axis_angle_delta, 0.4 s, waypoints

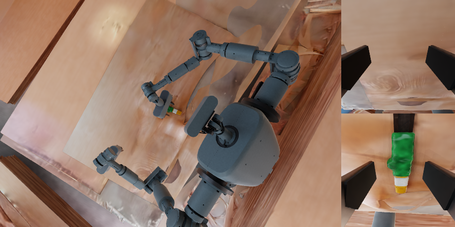R 338 -4 41, -29 -5 -96, 19 -98 0, 72. L 440 411 118, -4 0 -100, 2 -100 -1, 88. Camera 270 90 1455, 3 -5 -100, -83 -55 0

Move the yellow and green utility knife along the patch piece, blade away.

right position: -0.1 0.0 -1.8; rotation: -0.85 0.53 -0.07 0.1; gripper: 3.2
left position: 0.0 0.0 0.0
